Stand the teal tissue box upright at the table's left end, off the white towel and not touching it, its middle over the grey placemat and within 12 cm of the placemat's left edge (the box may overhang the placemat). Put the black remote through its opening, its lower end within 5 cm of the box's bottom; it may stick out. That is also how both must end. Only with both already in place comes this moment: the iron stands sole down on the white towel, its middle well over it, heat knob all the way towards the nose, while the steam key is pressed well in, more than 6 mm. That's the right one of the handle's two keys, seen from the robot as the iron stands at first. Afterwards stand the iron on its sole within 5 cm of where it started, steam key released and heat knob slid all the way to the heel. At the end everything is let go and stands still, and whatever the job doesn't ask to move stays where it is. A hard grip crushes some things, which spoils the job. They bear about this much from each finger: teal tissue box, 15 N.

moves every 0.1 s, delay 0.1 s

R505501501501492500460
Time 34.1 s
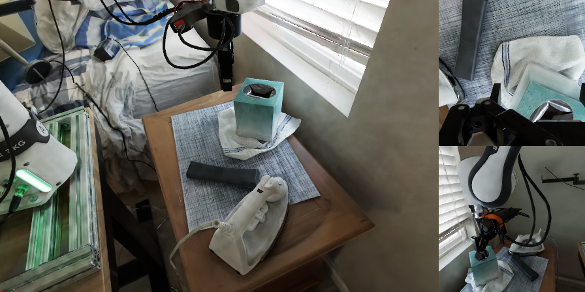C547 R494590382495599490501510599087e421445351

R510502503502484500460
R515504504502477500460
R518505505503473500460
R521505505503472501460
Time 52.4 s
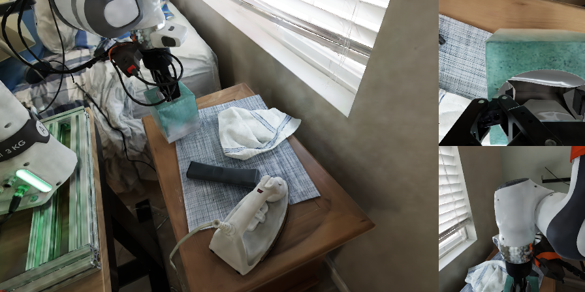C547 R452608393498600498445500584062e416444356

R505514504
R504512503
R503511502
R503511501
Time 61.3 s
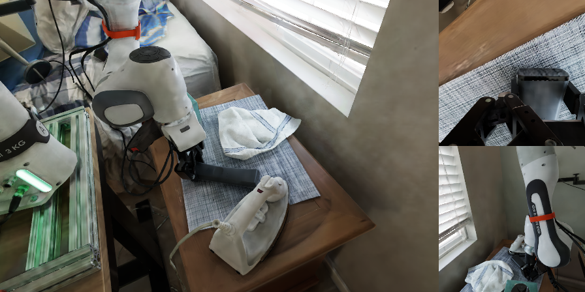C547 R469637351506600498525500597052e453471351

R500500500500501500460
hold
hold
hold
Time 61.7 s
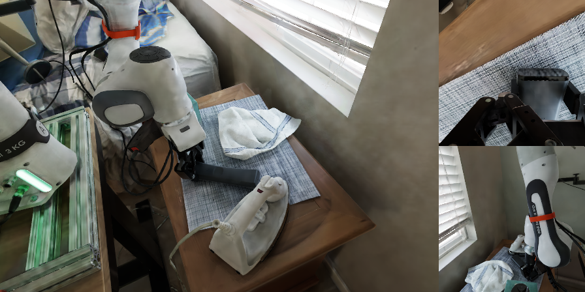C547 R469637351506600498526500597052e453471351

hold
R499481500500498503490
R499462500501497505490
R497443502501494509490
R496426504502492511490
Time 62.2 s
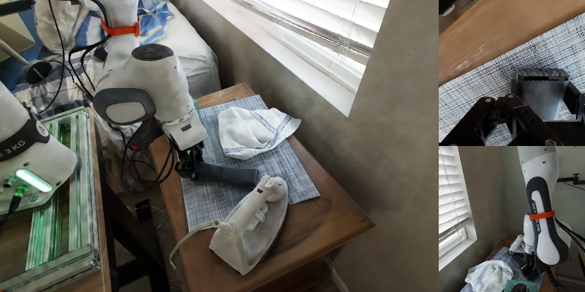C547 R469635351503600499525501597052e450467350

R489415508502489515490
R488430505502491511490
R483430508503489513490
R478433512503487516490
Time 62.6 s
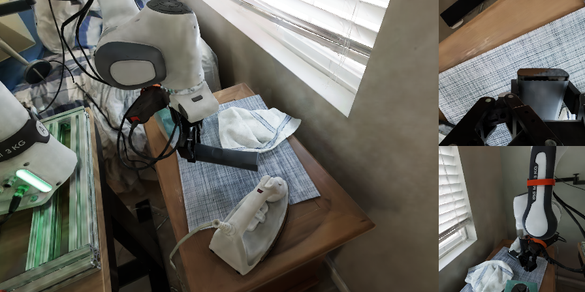C547 R469618354490599500519502598052e433451345

R474431516503484520490
R478427520503484520490
R480425523504484521490
R480425525503484521490
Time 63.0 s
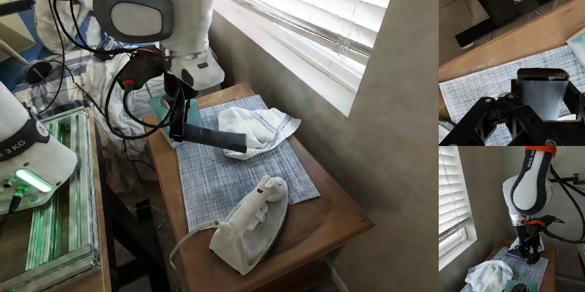C547 R463600357471596497505505600052e417442341

R480427527503485522490
R480430529502485523490
R479433532502485523490
R479441534501485524490
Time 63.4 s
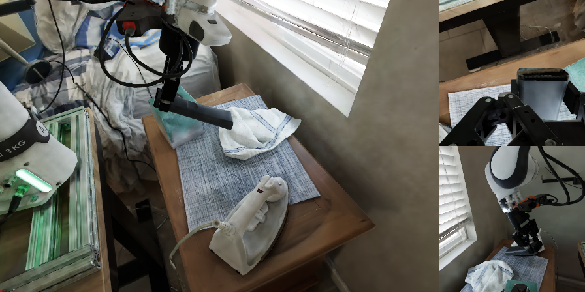C547 R457580362451587490490506599052e408439341

R479448535500485524490
R478458535499485524490
R479467536498484525490
R479476535497484526490
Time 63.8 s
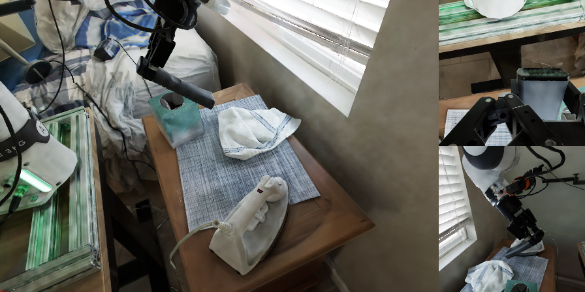C547 R451565369437574479475507597052e410440344

R480482535496484526490
R487489527498488519490
R490492524498489518490
R490491521497490517490
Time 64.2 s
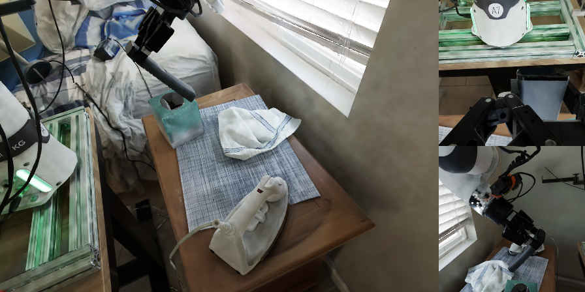C547 R446561376427559466462506592052e420444349

R489489521497490516490
R492491519498492513490
R493491518499493511490
R494491516499494510490
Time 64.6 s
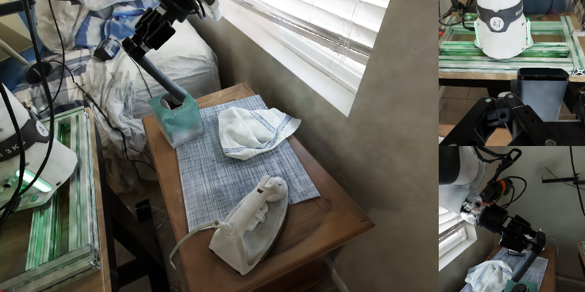C547 R443560380423548458454504589052e427449354

R493490515499494510490
R493490515499494510490
R492490515498494509490
R492491516498494509490
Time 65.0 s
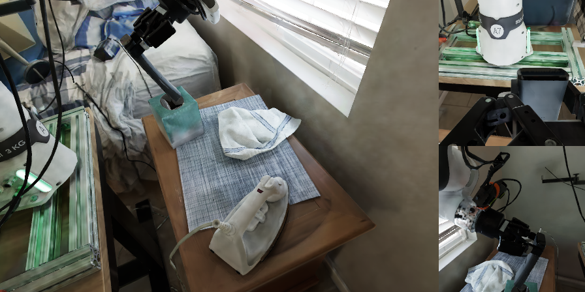C547 R442559382422541454450503587052e430452356

R493491514499495508490
R495492512500497506490
R497492510500498505490
R497492508500499504490
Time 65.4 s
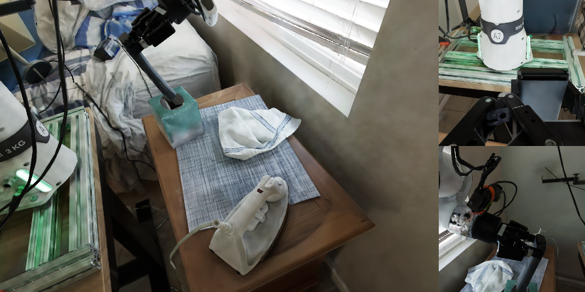C547 R441559384422537450447502585052e433454359

R497492507501499503490
R497492507
R497493507
R497495506
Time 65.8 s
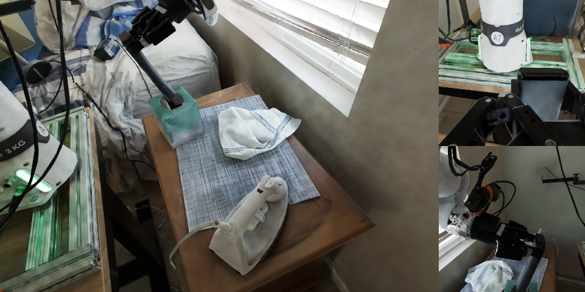C547 R441558385422535449446502584052e433455359

R497497504
R498499503
R498500502
R498500501
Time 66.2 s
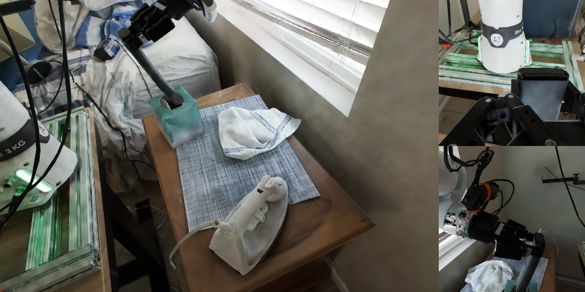C547 R440557386422535449445501584052e433455359

hold
hold
hold
hold
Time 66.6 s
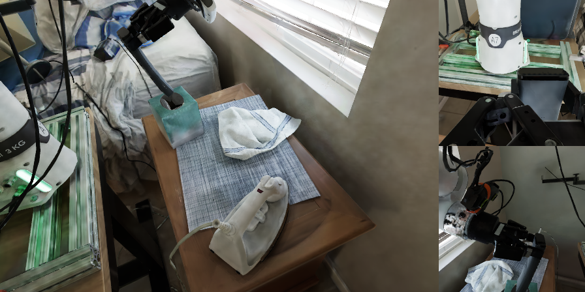C547 R440557386421535449446500584052e433455359

hold
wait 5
R502514501
R505528503
R507541505
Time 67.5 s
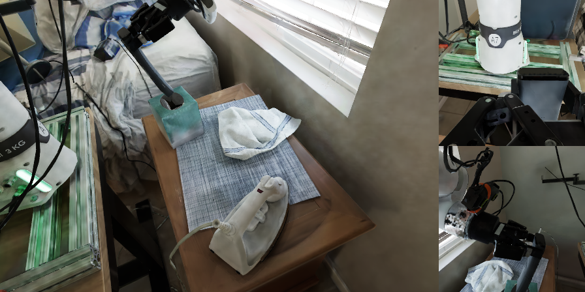C547 R440558386421535450446500584052e434455360

R510551506
R512555507
R514555507
R516555507499498498490
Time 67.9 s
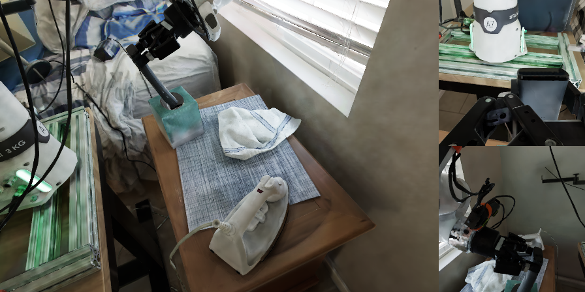C547 R441569387419534452448498585052e440461362

R516551507499497498490
R514540505499497497490
R513535505499497497490
R512530504499497497490
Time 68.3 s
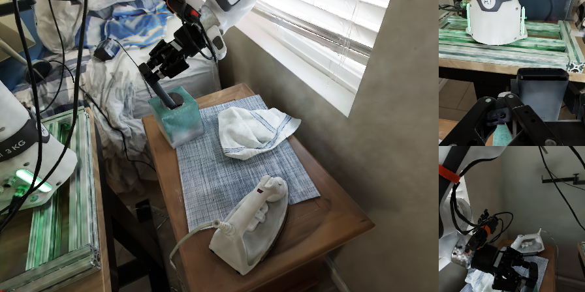C547 R443582389419533452448498586052e446469365

R512528504499497497490
R511526503499497497490
R510523502499497497490
R509521501499497497490
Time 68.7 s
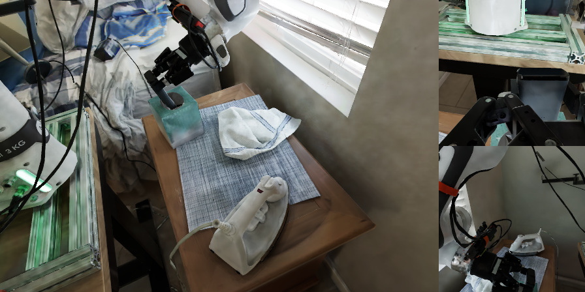C547 R444588390419533452448497586052e449474367

R509519501499497496490
R509518501499497496490
R508518501499497496490
R508517501499497497490
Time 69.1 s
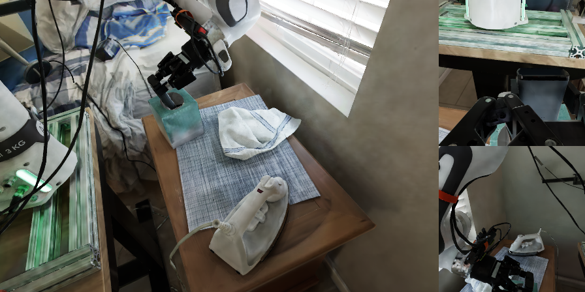C547 R445591390419533452449497586052e450477368

R507515501498497497490
R507512500498497497490
R506510500499497497490
R506508499499497496490
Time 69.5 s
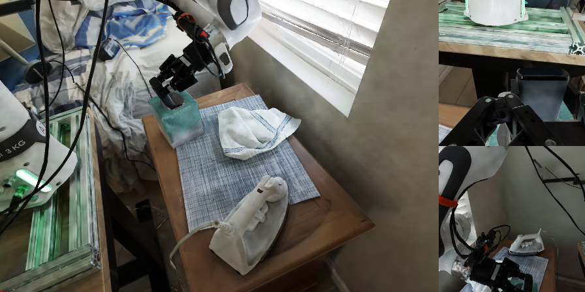C547 R445593390419533452449497586052e451478368

R506507499499497496490
R505507499499497496490
R504506499499498497490
R502505500
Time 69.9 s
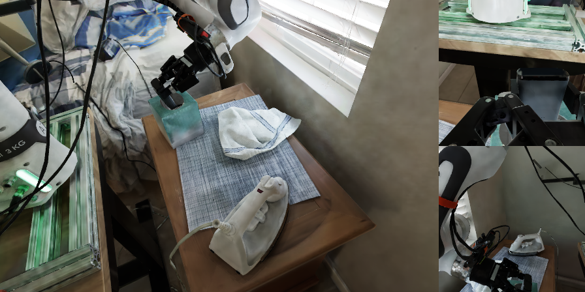C547 R446594390420534451447498585052e451479369

R501503500
R501502500
hold
hold
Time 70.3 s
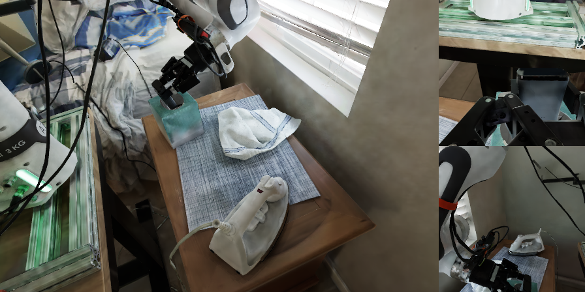C547 R447595390421535450446500584052e451479369

hold
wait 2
R499499500500500500519
R499499500500500500519
R499499500500500500519
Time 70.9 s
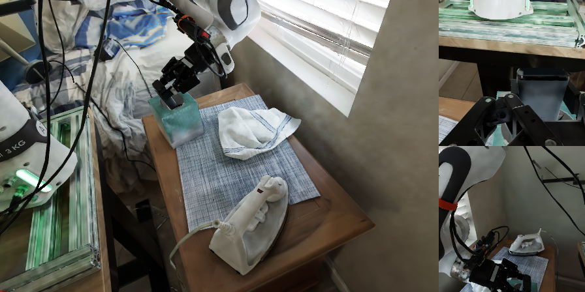C547 R447595390421535450446500584055e451479369

R499499500500500500512
hold
hold
hold
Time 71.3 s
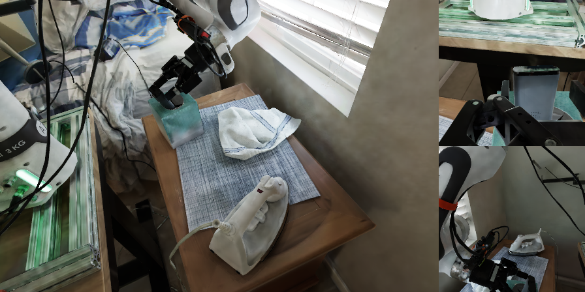C547 R447595390421535450446500584070e451479369

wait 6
R511494507
R523489514
R530486518
R537486511501493500470
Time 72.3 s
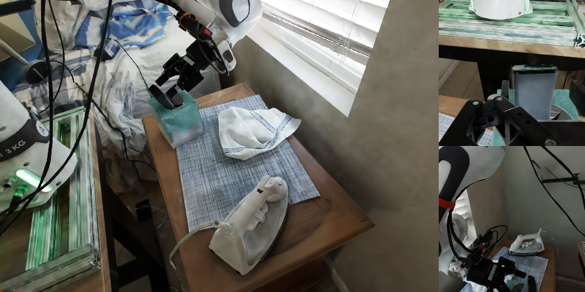C547 R450593392421536450447500584070e451479369

R541489502502486499470
R535496487504479499473
R528500477506475499483
R521502469506473500492
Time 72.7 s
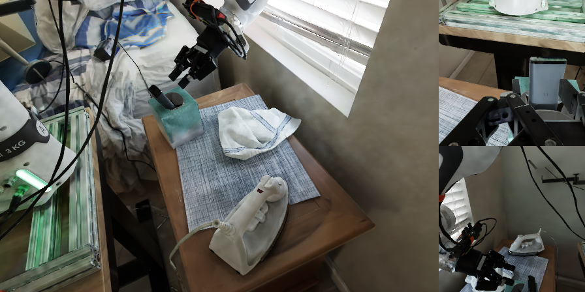C547 R460590391429540442437501578044e451480370

R517502465507472499500
R515501462508472498500
R514499460509472498500
R513498458510471499500
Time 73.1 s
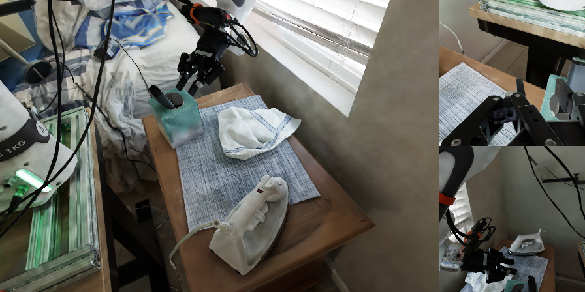C547 R467592382447544427419500559040e448476371

R512498457510471499500
R511499457510471500500
R510499457510471500500
R511500456510472501486
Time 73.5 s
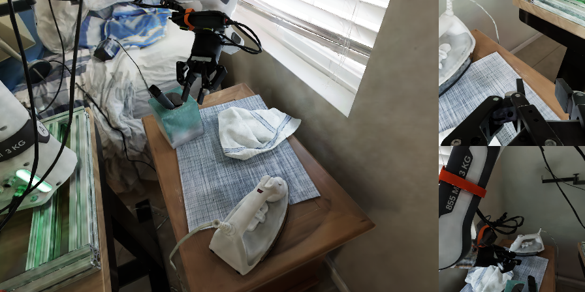C547 R472593372470551419406500535040e442467368

R511501456510472502486
R511502456510472503488
R510503457510472504500
R510504458509471504500
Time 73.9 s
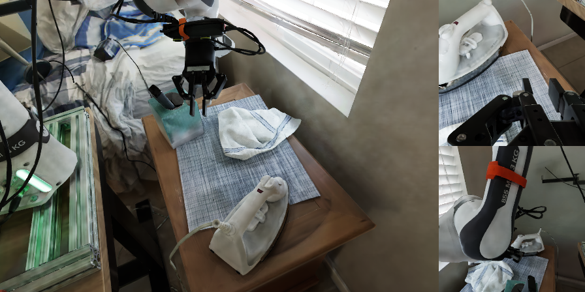C547 R477595361493557418400500508026e437459362

R510504458509471505500
R510505459509472505500
R510505460509472506500
R510505461509472506500
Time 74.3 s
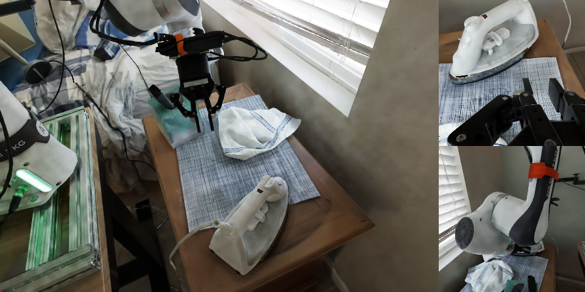C547 R482598349514563424402499481026e432452356

R509506461509472507500
R508506462509472507500
R508506463508472507500
R507506466508474506500
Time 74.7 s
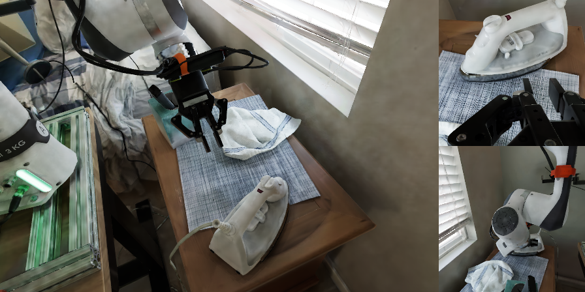C547 R487601338532570435411499455026e429449348

R506505471507477506500
R504504477506481505500
R501502487505488503500
R501501491504490502500
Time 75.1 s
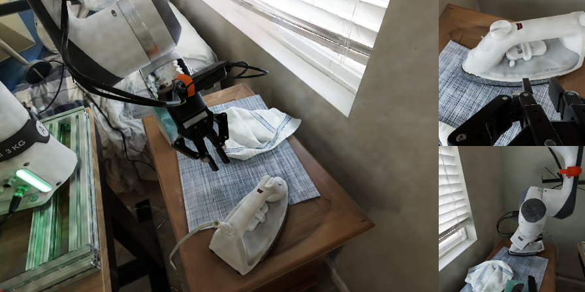C547 R490603328541574448423498436026e428447341

R501501493504491502500
R501501493504491502500
R500502491504492502500
R500502490504493502500
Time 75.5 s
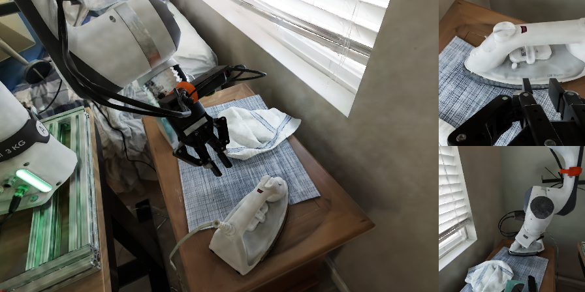C547 R491604326546576454430499429026e428447339

R500502491503493502500
R501502491503493503500
R501502494503495503500
R500501496503497502500
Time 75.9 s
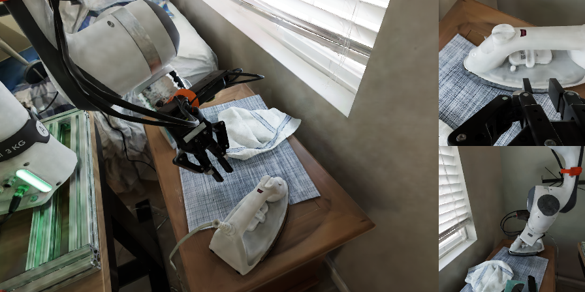C547 R491605323548577458435499424026e428447337

R500501498502498502500
hold
hold
hold
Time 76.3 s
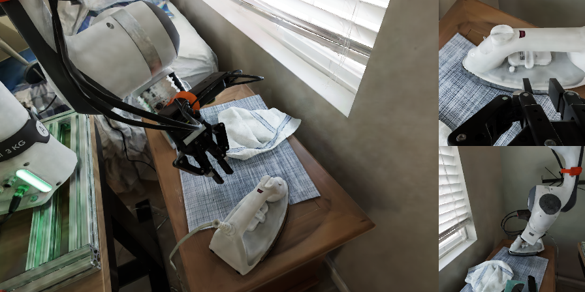C547 R491605323548578459436500423026e428447336

hold
hold
hold
hold
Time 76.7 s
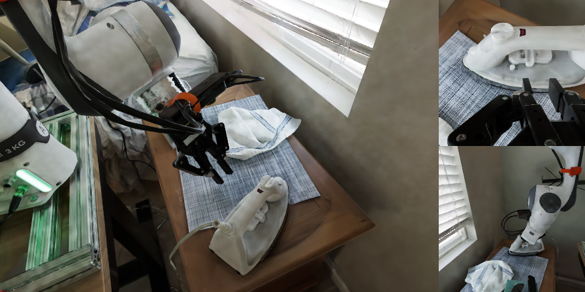C547 R491605323547579461436500423026e428447336

hold
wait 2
R507512494
R514524488
R515526487
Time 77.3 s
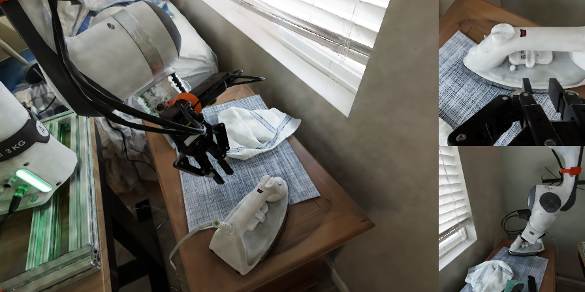C547 R492605322548579461437500422026e429448336

R517534486501501501500
R517536488
R516535490
R514531492
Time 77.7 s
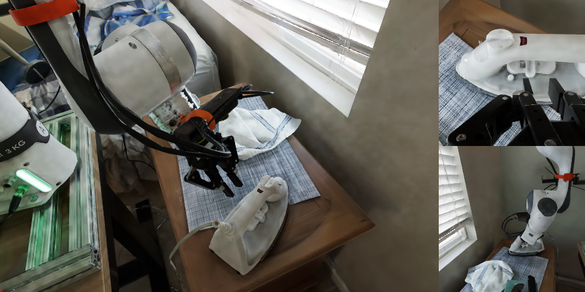C547 R496611317548579461438499422026e436452334

R512527494
R510523495
R509520497
R507517497
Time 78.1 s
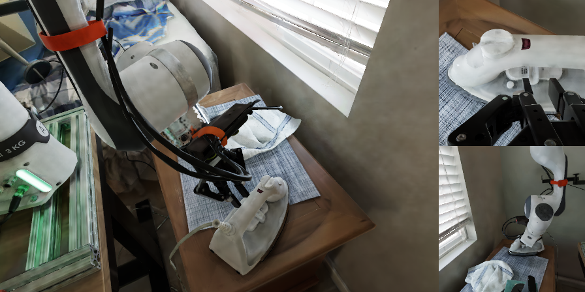C547 R500618315547579461438498422026e443457333

R506515498
R506514498
R506514498
R505514499502502498500
